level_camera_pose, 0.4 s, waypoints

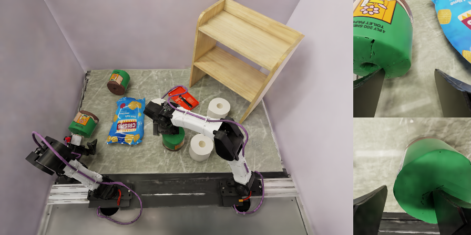R -32 872 423, -2 94 35, 100 0 5, 68. L -437 925 412, 20 12 97, 97 11 -22, 78. Camera 976, 2 86 51, 100 -2 0
R492718356498594535600500505068 L391731353520512597597511478078

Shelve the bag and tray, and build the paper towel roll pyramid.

R493720356501595533600498504028 L389731356521512597596514477077
